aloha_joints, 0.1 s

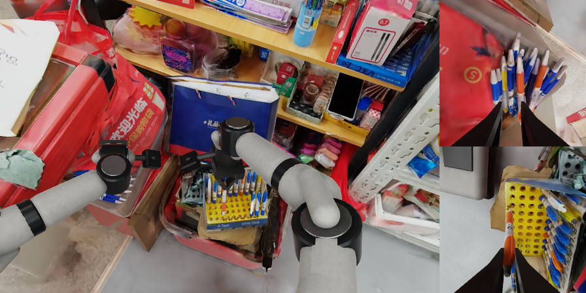R joints -73 19 -85 -60 14 21 -77, 469 -111 112, -32 1 -95, 94 15 -31, 10. L joints -48 31 -63 -92 -37 59 -76, 507 174 96, 12 23 -97, -98 -12 -15, 18. Camera 101 -82 970, 49 -1 -87, 1 -100 2
[-0.842, 0.534, -1.099, -1.608, -0.642, 1.034, -1.320, 0.20, -1.273, 0.333, -1.486, -1.040, 0.238, 0.360, -1.344, 0.11]

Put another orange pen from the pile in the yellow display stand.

[-0.808, 0.509, -1.055, -1.521, -0.620, 0.978, -1.342, 0.15, -1.255, 0.315, -1.477, -1.011, 0.228, 0.359, -1.343, 0.05]
